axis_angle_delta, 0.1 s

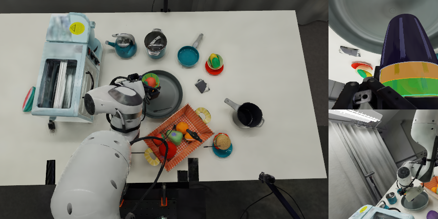R 675 -56 123, 46 -53 -71, 67 74 -11, 79. Camera 387 -101 920, 20 -1 -98, 0 -100 1

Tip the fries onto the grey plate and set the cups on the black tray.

position: -0.1 -1.1 -0.2; rotation: -0.50 0.50 0.71 21.2; gripper: 3.9
